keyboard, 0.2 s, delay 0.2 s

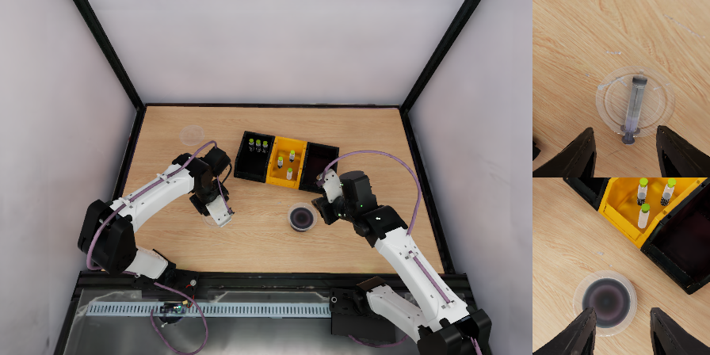R 161 775 363, -39 74 55, 83 1 56, 37. L -155 854 372, 11 99 -1, -78 8 -62, 39. Camera 968, 0 87 49, 100 0 0

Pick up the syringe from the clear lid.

R> x1 L> d1 f5 e2 j2 x1
